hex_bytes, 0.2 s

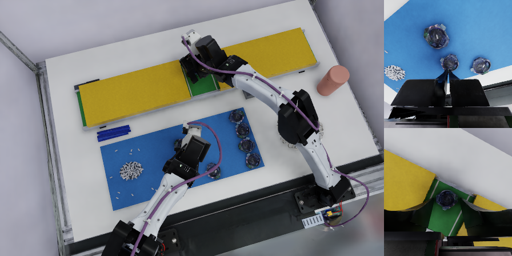R 15 1002 540, -48 70 53, 74 0 67, 73. L -17 1013 174, 1 91 41, 99 3 -10, 2. Camera 1052, 0 96 29, 100 0 0

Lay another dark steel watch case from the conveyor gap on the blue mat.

8008008008008008002957FF7FF8078018067F6FFF
